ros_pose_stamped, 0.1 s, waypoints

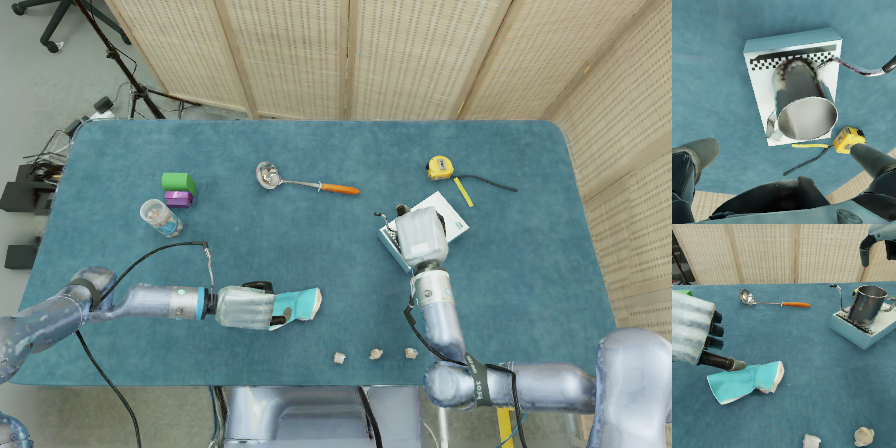R 465 -200 176, 27 -30 -91, 87 49 9, 95, tips -10 75 130, -26 159 134, -26 77 91, -40 74 78, -56 68 70. L 342 121 80, 28 -9 -96, -30 -95 0, 96, tips 0 70 133, 12 159 139, 25 76 97, 36 77 77, 51 74 68. Camera 221 -25 869, 36 -1 -93, 1 -100 1
right_pose: {position: {x: 0.4654, y: -0.2002, z: 0.1763}, orientation: {x: 0.504, y: 0.839, z: -0.062, w: 0.197}}
right_gripper: {position: 0.0950}
right_thumb: {thumb_x: -0.0096, thumb_y: 0.0751, thumb_z: 0.1296}
right_index: {index_x: -0.0260, index_y: 0.1592, index_z: 0.1344}
right_middle: {middle_x: -0.0257, middle_y: 0.0767, middle_z: 0.0906}
right_ring: {ring_x: -0.0402, ring_y: 0.0736, ring_z: 0.0776}
right_little: {little_x: -0.0557, little_y: 0.0679, little_z: 0.0702}
left_pose: {position: {x: 0.3418, y: 0.1214, z: 0.0804}, orientation: {x: 0.978, y: -0.149, z: 0.146, w: 0.023}}
left_gripper: {position: 0.0960}
left_thumb: {thumb_x: -0.0004, thumb_y: 0.0702, thumb_z: 0.1328}
left_index: {index_x: 0.0119, index_y: 0.1591, index_z: 0.1393}
left_middle: {middle_x: 0.0249, middle_y: 0.0758, middle_z: 0.0975}
left_ring: {ring_x: 0.0356, ring_y: 0.0771, ring_z: 0.0771}
left_little: {little_x: 0.0508, little_y: 0.0740, little_z: 0.0675}

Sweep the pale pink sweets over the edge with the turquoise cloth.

right_pose: {position: {x: 0.4737, y: -0.1898, z: 0.1793}, orientation: {x: 0.499, y: 0.839, z: -0.076, w: 0.206}}
left_pose: {position: {x: 0.3427, y: 0.1031, z: 0.0740}, orientation: {x: 0.967, y: -0.206, z: 0.148, w: 0.003}}
